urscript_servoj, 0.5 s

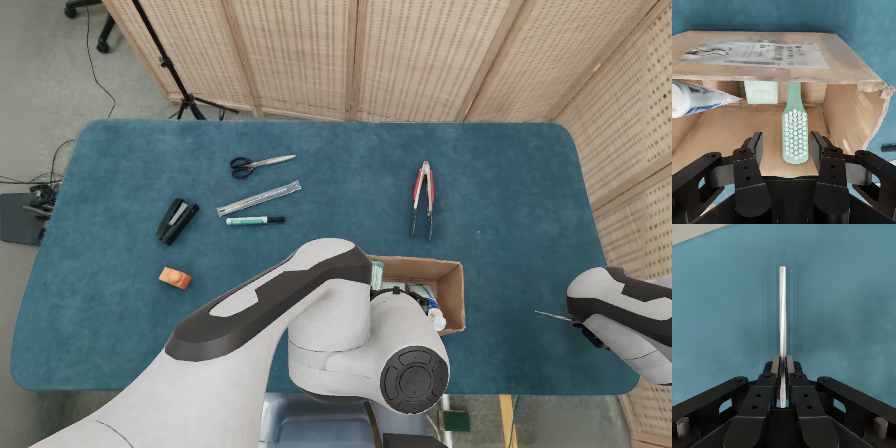R joints -34 14 -6 -144 5 158 11, 362 -551 54, 2 0 -100, -98 18 -2, 4. L joints 14 -2 -61 -144 45 155 47, 368 -114 174, 44 -1 -90, -1 100 -1, 43. Camera 229 -33 852, 37 2 -93, 6 -100 0
servoj([-0.5901, 0.2373, -0.0979, -2.5100, 0.0931, 2.7605, 0.1968]) # right
rq_move(242) # right
servoj([0.2453, -0.0272, -1.0730, -2.5176, 0.7906, 2.7128, 0.8280]) # left
rq_move(126) # left

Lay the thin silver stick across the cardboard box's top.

servoj([-0.5191, -0.0402, -0.0691, -2.6391, 0.0014, 2.5951, 0.0886]) # right
rq_move(254) # right
servoj([0.0987, -0.2523, -0.8942, -2.5545, 0.3590, 2.5911, 1.0127]) # left
rq_move(125) # left
